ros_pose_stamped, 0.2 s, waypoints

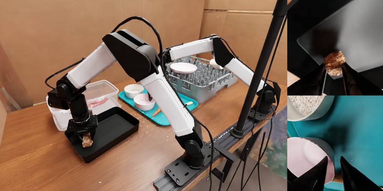R 394 114 36, 10 17 -98, -9 -98 -18, 28. L 310 507 26, -2 -1 -100, -32 -95 1, 34. Camera -173 564 475, 72 -49 -50, -57 -82 -1
right_pose: {position: {x: 0.3936, y: 0.1145, z: 0.0357}, orientation: {x: -0.994, y: 0.052, z: -0.046, w: 0.087}}
right_gripper: {position: 0.0282}
left_pose: {position: {x: 0.3103, y: 0.5068, z: 0.0260}, orientation: {x: 0.987, y: -0.163, z: -0.007, w: 0.004}}
left_gripper: {position: 0.0341}

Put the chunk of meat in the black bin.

right_pose: {position: {x: 0.3930, y: 0.1142, z: 0.0362}, orientation: {x: -0.994, y: 0.047, z: -0.049, w: 0.084}}
right_gripper: {position: 0.0240}
left_pose: {position: {x: 0.3111, y: 0.5071, z: 0.0266}, orientation: {x: 0.986, y: -0.165, z: -0.007, w: 0.003}}
left_gripper: {position: 0.0000}
